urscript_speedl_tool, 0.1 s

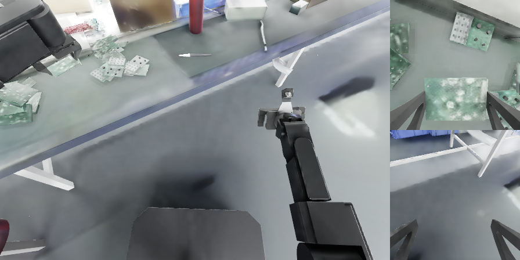R 308 519 381, 12 55 83, 99 -15 -5, 99. L -389 357 424, -26 94 20, 63 1 78, 77. Base. Camera 437, 2 87 50, 100 -2 0

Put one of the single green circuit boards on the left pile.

speedl(in_tool([0.000, 0.000, 0.000, 0.00, 0.00, 0.00]), a=5) # right
rq_move(3) # right
speedl(in_tool([0.008, 0.000, -0.009, -0.01, 0.02, -0.01]), a=5) # left
rq_move(84) # left
set_base([0.000, 0.000, 0.00])
